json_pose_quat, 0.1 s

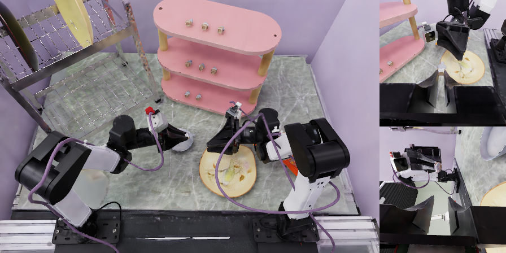R 238 -77 139, 4 100 -6, -1 -6 -100, 31. L 267 11 150, 23 -97 -3, -97 -23 3, 13. Camera -174 7 947, 51 -2 -86, -1 -100 1
{"right": {"position": [0.238, -0.077, 0.139], "rotation": [0.684, -0.729, 0.019, -0.009], "gripper": 0.031}, "left": {"position": [0.267, 0.011, 0.150], "rotation": [0.440, 0.569, -0.436, 0.541], "gripper": 0.013}}

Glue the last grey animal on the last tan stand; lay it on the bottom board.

{"right": {"position": [0.212, -0.102, 0.140], "rotation": [0.670, -0.742, 0.011, -0.007], "gripper": 0.032}, "left": {"position": [0.331, 0.002, 0.118], "rotation": [0.316, 0.690, -0.324, 0.565], "gripper": 0.008}}
